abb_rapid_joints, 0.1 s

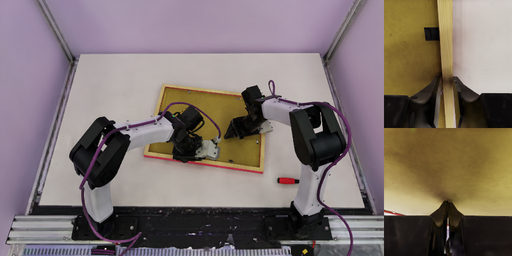R joints 18 112 67 -33 -16 92, 334 -107 24, 9 33 -94, -94 -28 -18, 0. L joints -44 107 66 -37 16 55, 243 49 29, -4 -34 -94, -98 18 -2, 18. Camera -178 16 968, 50 1 -86, 0 -100 -1
T_ROB_R: MoveAbsJ [18.3,112.1,66.6,-33.1,-16.4,92.1], vmax, fine, tool0;
T_ROB_R: g_MoveTo 0.0;
T_ROB_L: MoveAbsJ [-44.2,106.9,66.1,-37.0,15.7,55.1], vmax, fine, tool0;
T_ROB_L: g_MoveTo 17.8;

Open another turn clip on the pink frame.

T_ROB_R: MoveAbsJ [19.0,114.5,65.2,-33.5,-12.5,91.9], vmax, fine, tool0;
T_ROB_L: MoveAbsJ [-39.8,104.5,62.5,-40.3,13.0,59.0], vmax, fine, tool0;
T_ROB_L: g_MoveTo 18.2;
